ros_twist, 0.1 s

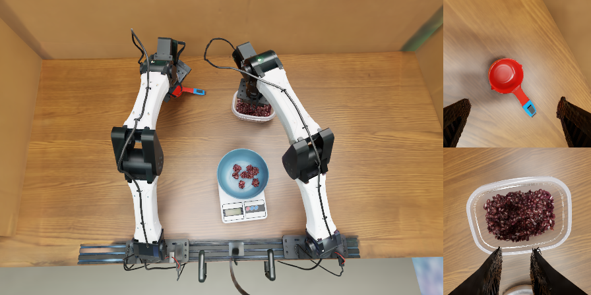R 469 -75 139, 19 -7 -98, -29 -96 1, 27. L 570 204 112, 46 6 -88, 71 -62 33, 91. Camera 29 36 903, 34 0 -94, -3 -100 -1

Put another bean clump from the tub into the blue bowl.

right_twist: {linear: {x: 0.031, y: -0.012, z: -0.011}, angular: {x: 0.02, y: -0.09, z: -0.20}}
right_gripper: {position: 0.026}
left_twist: {linear: {x: -0.007, y: 0.002, z: -0.066}, angular: {x: -0.16, y: 0.25, z: 0.17}}
left_gripper: {position: 0.091}
